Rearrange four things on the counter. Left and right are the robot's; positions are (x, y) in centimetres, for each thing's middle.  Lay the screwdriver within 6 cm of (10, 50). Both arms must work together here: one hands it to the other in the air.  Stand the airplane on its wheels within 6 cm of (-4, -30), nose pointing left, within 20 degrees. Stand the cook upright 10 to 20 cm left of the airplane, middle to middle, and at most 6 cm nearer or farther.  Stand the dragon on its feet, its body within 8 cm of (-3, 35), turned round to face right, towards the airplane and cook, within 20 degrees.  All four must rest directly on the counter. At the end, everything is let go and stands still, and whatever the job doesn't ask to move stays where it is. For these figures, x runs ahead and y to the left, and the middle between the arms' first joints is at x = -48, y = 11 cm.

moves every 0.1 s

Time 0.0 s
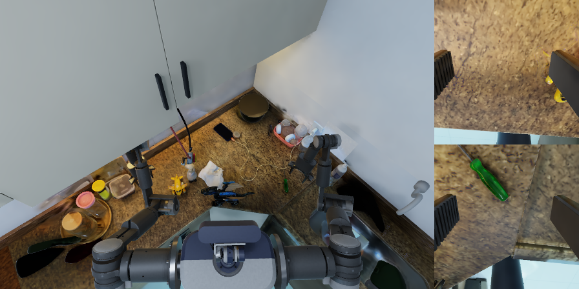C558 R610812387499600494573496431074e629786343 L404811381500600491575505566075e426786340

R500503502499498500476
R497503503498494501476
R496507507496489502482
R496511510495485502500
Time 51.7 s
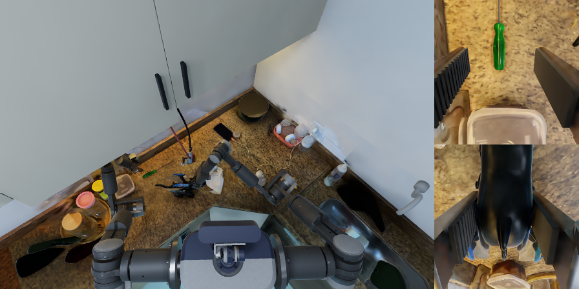C558 R469813381465594505495503400039e565767347 L393810404527594519556500417054e385787334

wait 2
R500500500500500500536
R500500500500500500536
R500500500500500500533
R500500500500500500516
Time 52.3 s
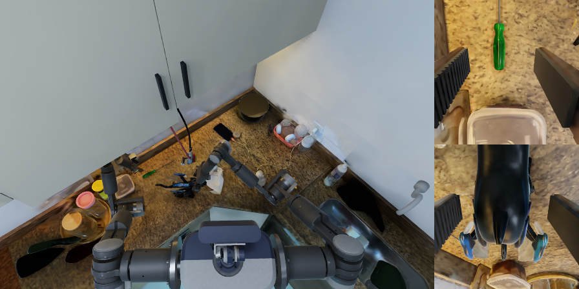C558 R469813381465594505495503400071e565767347 L393810404527594519556500417054e385787334

hold
hold
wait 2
R502496500
R504491500
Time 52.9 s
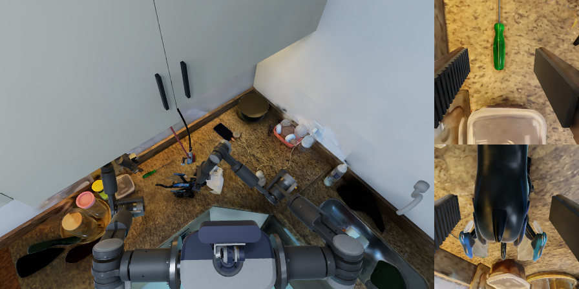C558 R470812381465594505495503400072e566767347 L393810404527594519556500417054e385787334

R509481499
R513473499
R521463499500499502500
R527456499499498503500
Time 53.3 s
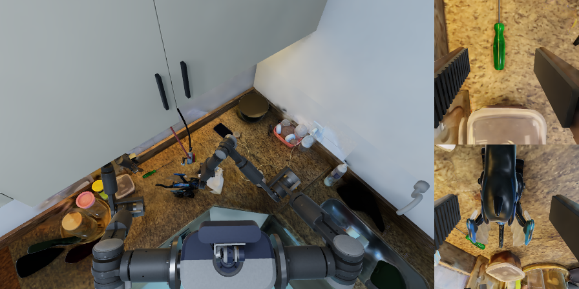C558 R476799379464593503497502400072e569764350 L393810404527594519556500417054e385787334

R530455501499499503500
R531455501500499503500
R527463502500499502500
R523470503500499502500
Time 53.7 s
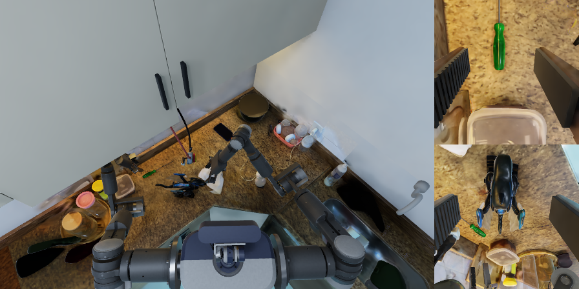C558 R488783379461592501499500400072e574760355 L393810404527594519556500417054e385787334

R516480502
R510487503
R504494501
R501498501
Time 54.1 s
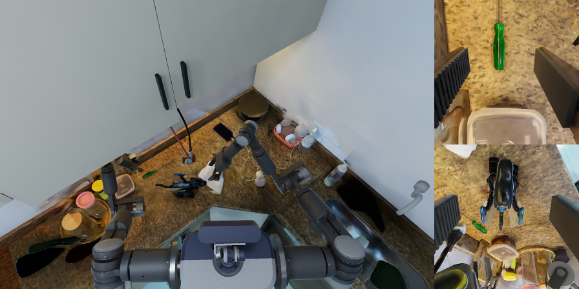C558 R491778380460592501499500400072e576758357 L393810404527594519556500417054e385787334

hold
hold
hold
hold
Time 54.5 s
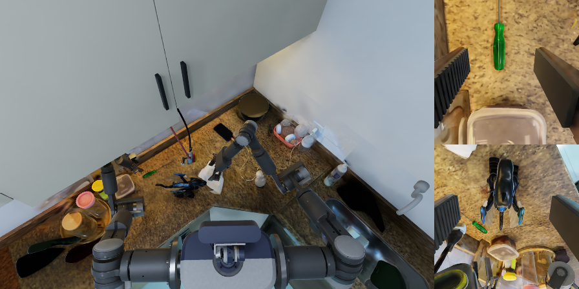C558 R491778380460592501499500400072e576758357 L393810404527594519556500417054e385787334

hold
hold
hold
hold
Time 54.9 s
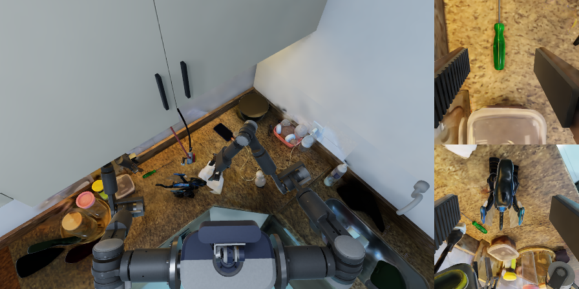C558 R491778380460592501499500400072e576758357 L393810404527594519556500417054e385787334

hold
hold
hold
hold
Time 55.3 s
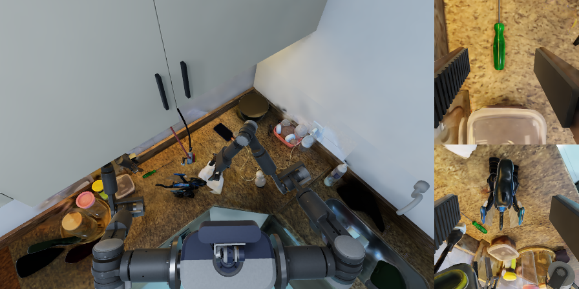C558 R491778380460592501499500400072e576758357 L393810404527594519556500417054e385787334

done
